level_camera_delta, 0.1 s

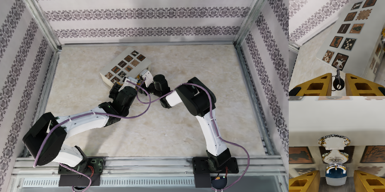R -46 928 608, -70 34 62, 66 1 75, 37. L -131 791 501, -14 37 92, 82 56 -10, 12. Camera 953, -2 87 49, 100 2 0

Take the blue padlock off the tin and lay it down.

R500503499499500499499 L500500500500500500488
